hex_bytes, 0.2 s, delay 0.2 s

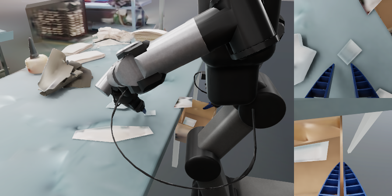R 337 690 1115, -54 76 36, 51 -5 86, 5. L -31 577 903, 38 81 45, 76 1 -65, 37. Camera 603, 0 49 87, 100 0 0

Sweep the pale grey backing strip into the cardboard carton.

800800800800800800FFF8818488658058347EEAE6
